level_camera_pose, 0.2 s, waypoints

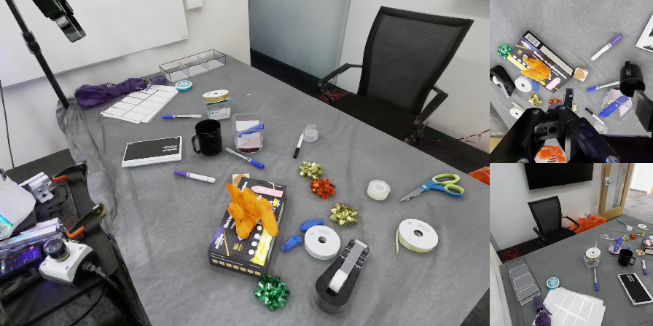R -331 154 559, 34 94 -7, -35 20 92, 64. Camera 604, -3 67 74, 100 5 0
R417538390534594493465520592064

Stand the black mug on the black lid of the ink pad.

R428557404526596495465514592040
